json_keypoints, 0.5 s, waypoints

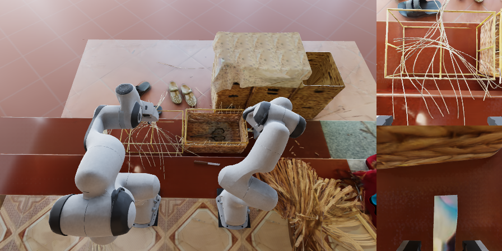R 506 -467 24, 2 19 -98, 99 -12 0, 35. L 329 250 447, 1 -2 -100, 1 -100 2, 78. Camera -181 -9 1385, 47 1 -88, 1 -100 -1
{"right": {"points": [502.6, -490.4, 141.4, 478.2, -463.8, 23.7, 532.9, -470.3, 23.8]}, "left": {"points": [327.6, 252.3, 566.9, 329.0, 201.5, 447.7, 328.0, 299.1, 446.1]}}

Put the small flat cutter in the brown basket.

{"right": {"points": [506.6, -493.8, 128.1, 482.1, -467.3, 10.4, 536.9, -473.8, 10.4]}}
